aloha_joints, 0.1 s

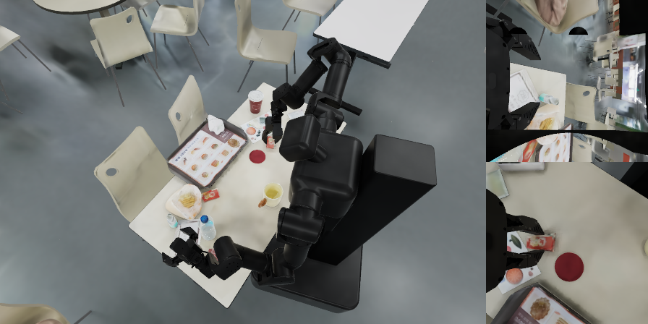R joints -21 -109 59 -147 -2 28 48, 218 -353 27, 0 1 -100, 95 30 0, 43. L joints 0 10 22 -133 -27 68 -63, 480 336 114, 78 -24 -59, -27 -96 2, 108. Camera 92 585 1312, 15 -50 -85, -96 -29 0
[-0.003, 0.170, 0.377, -2.319, -0.470, 1.188, -1.093, 1.00, -0.358, -1.900, 1.025, -2.567, -0.028, 0.485, 0.833, 0.40]

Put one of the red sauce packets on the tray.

[-0.003, 0.170, 0.377, -2.319, -0.470, 1.188, -1.093, 1.00, -0.382, -1.934, 1.013, -2.589, -0.052, 0.475, 0.842, 0.32]
